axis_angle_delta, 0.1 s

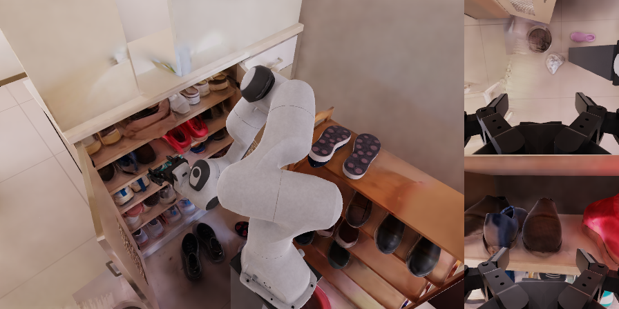R 595 -313 -85, 99 8 -14, 8 -100 0, 85. L 337 305 314, 1 -1 -100, -100 2 -1, 85. Camera -192 0 862, 49 -45 -75, -68 -74 0

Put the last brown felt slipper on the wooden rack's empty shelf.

right position: 2.8 0.2 -0.5; gripper: 7.5
